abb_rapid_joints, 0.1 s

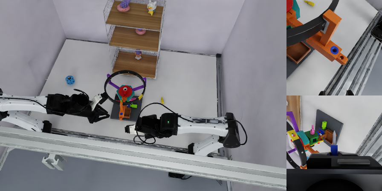R joints 93 70 65 -59 31 -27, 75 -122 221, 49 41 -77, -75 -24 -61, 13. L joints -77 62 51 -26 -6 -30, 95 69 218, 28 -74 -62, -77 -55 32, 22. Camera -390 -180 1202, 53 7 -84, 15 -99 1
T_ROB_R: MoveAbsJ [93.1,69.5,65.4,-58.9,31.4,-27.4], vmax, fine, tool0;
T_ROB_R: g_MoveTo 12.9;
T_ROB_L: MoveAbsJ [-77.3,62.4,50.7,-25.9,-5.6,-30.1], vmax, fine, tool0;
T_ROB_L: g_MoveTo 21.9;

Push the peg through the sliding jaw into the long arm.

T_ROB_R: MoveAbsJ [97.2,68.2,67.4,-53.7,35.5,-19.7], vmax, fine, tool0;
T_ROB_R: g_MoveTo 0.0;
T_ROB_L: g_MoveTo 22.3;
